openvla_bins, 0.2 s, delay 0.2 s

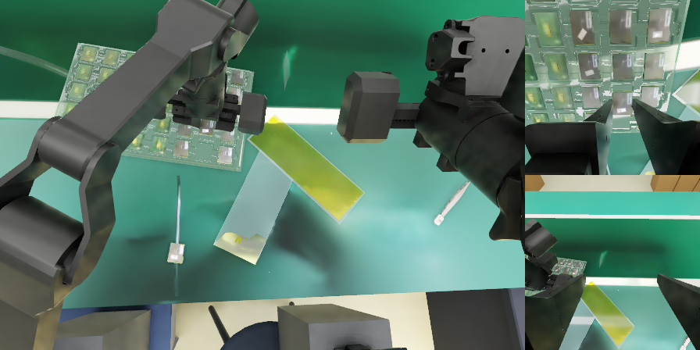R 158 -100 381, -12 -56 82, 99 -2 14, 85. L -97 -86 593, -13 28 95, 98 15 9, 21. Camera 590, 12 -27 -95

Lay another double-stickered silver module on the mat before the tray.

128 128 128 128 128 128 252 114 149 119 128 128 128 52
